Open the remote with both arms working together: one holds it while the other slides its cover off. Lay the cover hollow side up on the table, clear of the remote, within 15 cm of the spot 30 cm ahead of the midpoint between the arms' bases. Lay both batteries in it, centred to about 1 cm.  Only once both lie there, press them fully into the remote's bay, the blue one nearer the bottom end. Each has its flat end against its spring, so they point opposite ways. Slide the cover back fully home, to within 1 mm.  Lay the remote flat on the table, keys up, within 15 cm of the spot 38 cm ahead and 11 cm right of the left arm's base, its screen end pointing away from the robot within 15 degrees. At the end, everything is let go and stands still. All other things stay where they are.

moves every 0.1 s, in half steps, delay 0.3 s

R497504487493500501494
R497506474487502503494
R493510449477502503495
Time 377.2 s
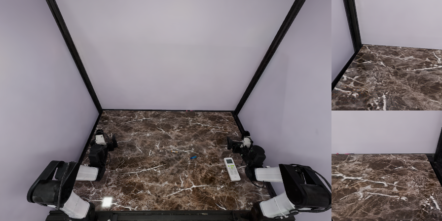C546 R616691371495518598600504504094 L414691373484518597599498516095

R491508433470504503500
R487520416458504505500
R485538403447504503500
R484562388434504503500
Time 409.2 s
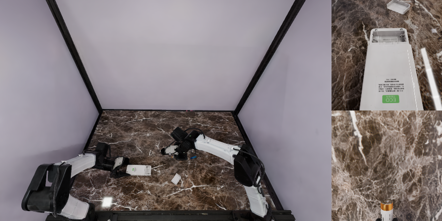C546 R522710341474596507490490599009 L458706325585553501500502400055

R501524449523450494492
R495508484520470502492
R493494498515484506492
R490482503512490509492
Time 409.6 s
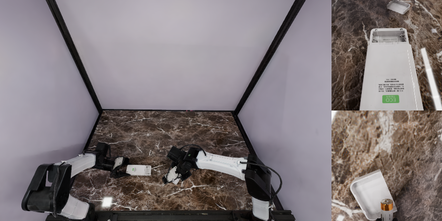C546 R523713318482598505447486584009 L458706325585553501500502400055

R491478502509494508492
R494480499509494508492
R496480498508496507492
R496482498508496507492
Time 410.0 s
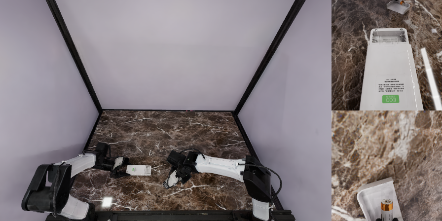C546 R523716317482598507440483578009 L458706325585553501500502400055

R495484497504498505492
R496494498
hold
R502504499
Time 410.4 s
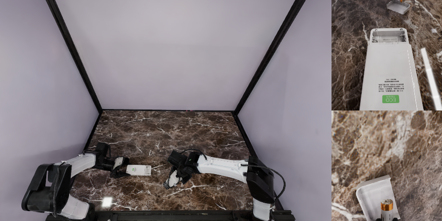C546 R523714317480597510439480577009 L458706325585553501500502400055

R502504499
R502504499
R502504499
R502504499
R502504499
R502504499
R503504500
R503504500
R505506496500498500492
R507508492502496499492
R509516493499496496492
R505516493
R500514497499498498492
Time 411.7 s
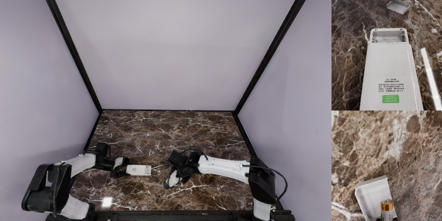C546 R523713317479597510439479576009 L458706325585553501500502400055

R502518496498498497492
R502524496
R503528498498498494492
R505532496497498492492
R505530496497498492492
R503522498
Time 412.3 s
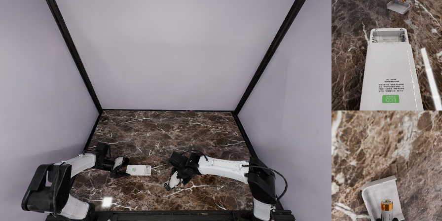C546 R524715316480598509438480576009 L458706325585553501500502400055

R502516499
R502512499
R500512500
R502512499
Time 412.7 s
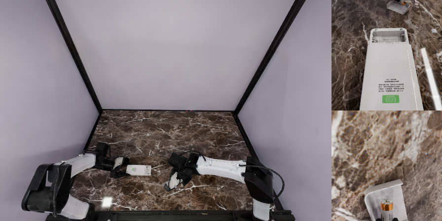C546 R524717316482598508438482576009 L458706325585553501500502400055

R500512500
R500506500
hold
hold
R497498500
